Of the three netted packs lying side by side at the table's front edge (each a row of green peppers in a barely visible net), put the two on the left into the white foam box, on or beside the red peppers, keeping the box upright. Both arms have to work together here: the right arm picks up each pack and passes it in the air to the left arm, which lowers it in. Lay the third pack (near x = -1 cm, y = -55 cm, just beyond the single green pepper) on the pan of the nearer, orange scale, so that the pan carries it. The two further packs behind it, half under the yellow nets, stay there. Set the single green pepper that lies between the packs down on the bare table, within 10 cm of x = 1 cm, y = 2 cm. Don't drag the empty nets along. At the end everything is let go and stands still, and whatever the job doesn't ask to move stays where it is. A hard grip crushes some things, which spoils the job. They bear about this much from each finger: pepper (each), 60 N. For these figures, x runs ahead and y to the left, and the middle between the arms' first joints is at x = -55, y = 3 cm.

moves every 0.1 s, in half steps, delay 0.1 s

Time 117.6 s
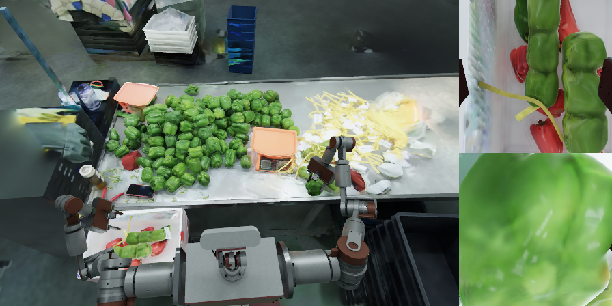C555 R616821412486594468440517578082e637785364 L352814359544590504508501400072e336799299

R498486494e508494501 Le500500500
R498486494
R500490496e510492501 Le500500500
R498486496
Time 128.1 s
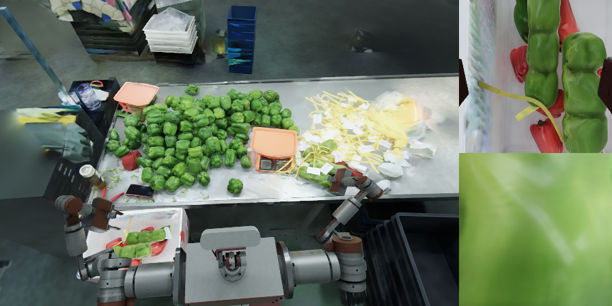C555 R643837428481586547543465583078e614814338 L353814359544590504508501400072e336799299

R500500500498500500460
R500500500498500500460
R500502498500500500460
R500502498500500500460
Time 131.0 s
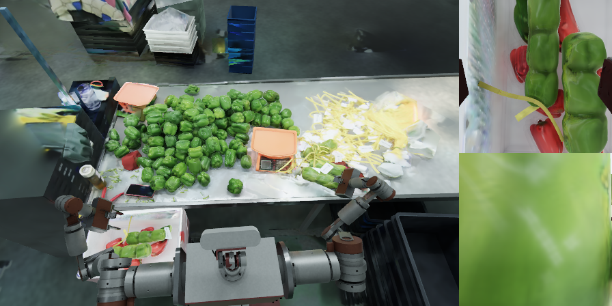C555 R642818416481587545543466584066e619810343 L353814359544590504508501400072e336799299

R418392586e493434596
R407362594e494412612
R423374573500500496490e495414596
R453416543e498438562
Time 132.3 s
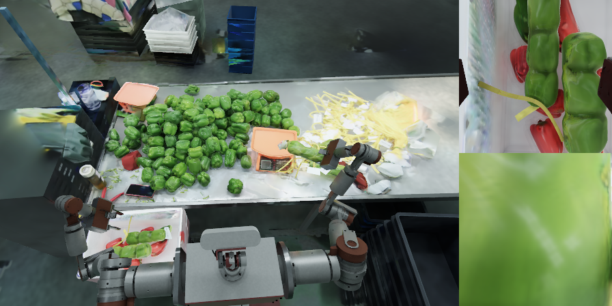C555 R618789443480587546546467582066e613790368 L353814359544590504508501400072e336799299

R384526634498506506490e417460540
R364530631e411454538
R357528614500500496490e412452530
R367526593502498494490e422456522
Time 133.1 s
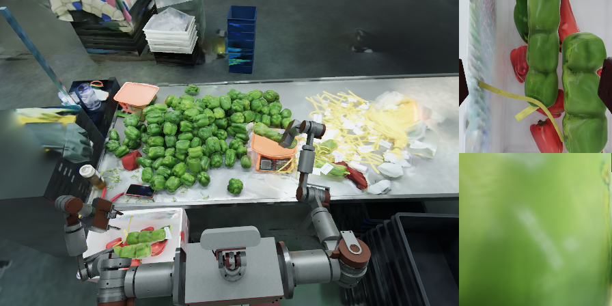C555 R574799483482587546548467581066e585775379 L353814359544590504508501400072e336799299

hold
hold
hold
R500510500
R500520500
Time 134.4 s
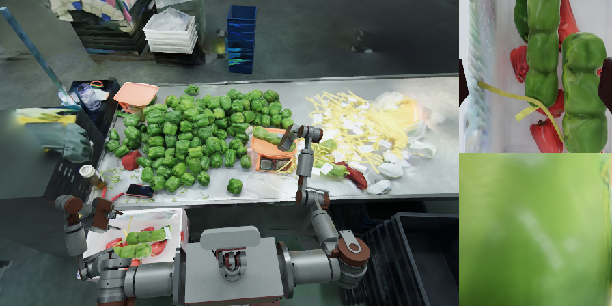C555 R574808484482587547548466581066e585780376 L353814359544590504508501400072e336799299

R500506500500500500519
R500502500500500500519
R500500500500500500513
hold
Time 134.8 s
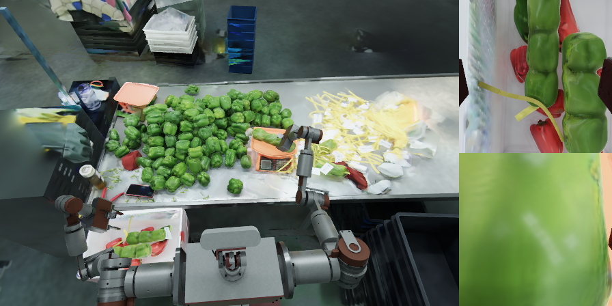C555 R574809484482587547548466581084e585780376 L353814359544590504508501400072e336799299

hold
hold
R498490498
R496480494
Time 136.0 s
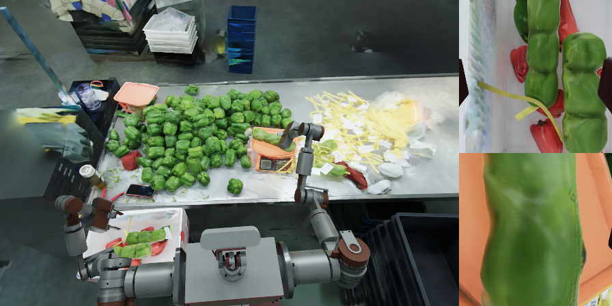C555 R572798481481586547548466581084e584778377 L353814359544590504508501400072e336799299

R495476492
R495476492
R498486496
R500496500
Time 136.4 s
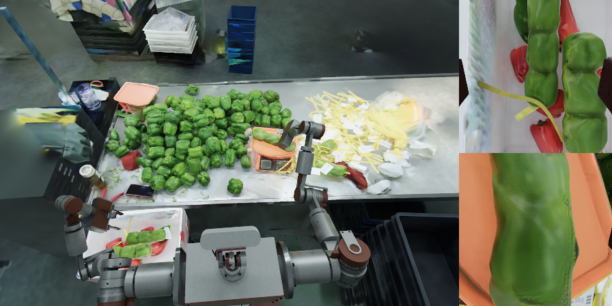C555 R571794479481586547548466581084e583776378 L353814359544590504508501400072e336799299

hold
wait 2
R515490491e508502501
R550466468e528506502
R589440438500502502500e552510502
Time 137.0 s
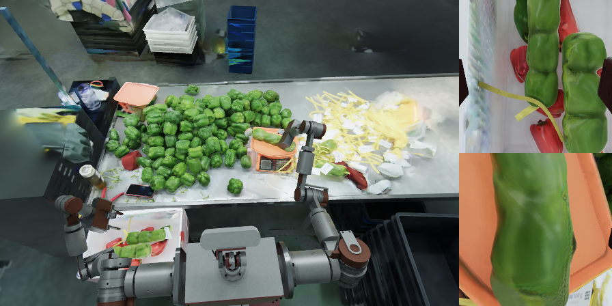C555 R573791477482586547548466581084e585776378 L353814359544590504508501400072e336799299

R609428412e568512501
R606432399e572512497
R585446406500498498500e562510496
R553468436e540506497
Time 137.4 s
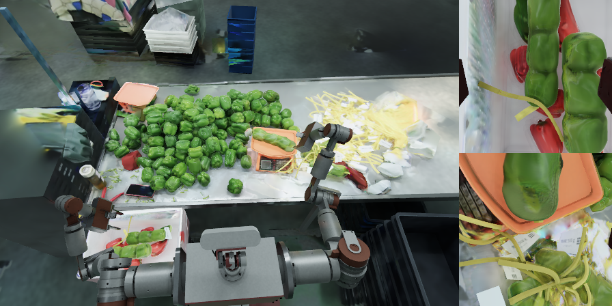C555 R594777459481586547549466581084e597778378 L353814359544590504508501400072e336799299

R520490475e516504497
R504498496
hold
hold
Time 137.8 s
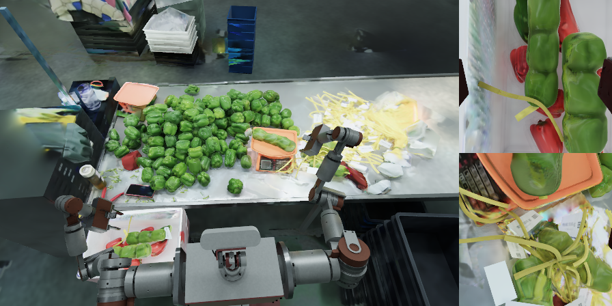C555 R598775453481586547548466581084e601779378 L353814359544590504508501400072e336799299

hold
hold
hold
hold
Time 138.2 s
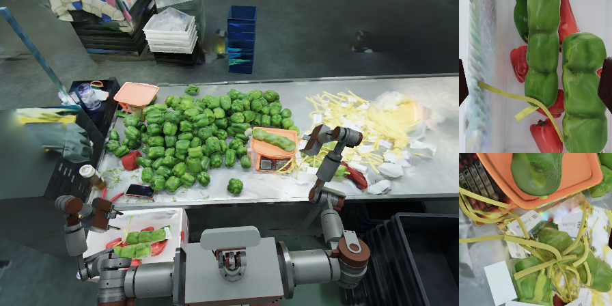C555 R598775453481586547548466581084e601779378 L353814359544590504508501400072e336799299

hold
hold
hold
hold
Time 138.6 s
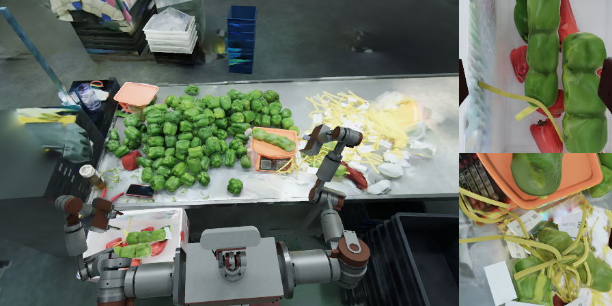C555 R598775453481586547548466581084e601779378 L353814359544590504508501400072e336799299

hold
hold
hold
hold
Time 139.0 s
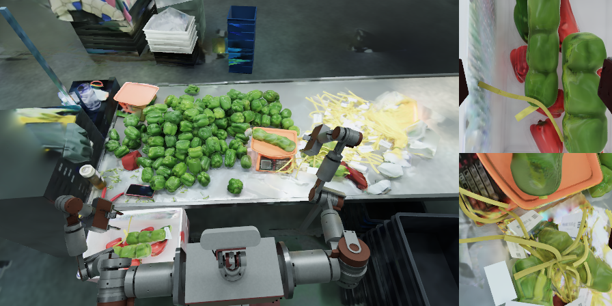C555 R598775453481586547548466581084e601779378 L353814359544590504508501400072e336799299

done
